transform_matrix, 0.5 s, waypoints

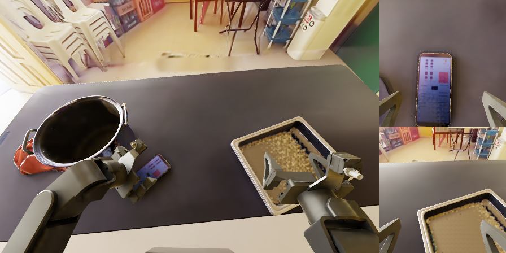R 447 -248 235, 94 -3 -34, -3 -100 1, 99. L 458 129 116, 38 -36 -85, -70 -71 -2, 99. Camera 322 -28 564, 55 3 -84, 0 -100 -3
right matrix: 0.339 -0.027 0.940 0.447 0.001 -1.000 -0.029 -0.248 0.941 0.011 -0.339 0.235; gripper: 0.099
left matrix: 0.601 -0.702 0.383 0.458 -0.605 -0.712 -0.356 0.129 0.523 -0.018 -0.852 0.116; gripper: 0.099

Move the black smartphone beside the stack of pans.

left matrix: 0.607 -0.714 0.351 0.472 -0.614 -0.701 -0.363 0.141 0.505 0.005 -0.863 0.068
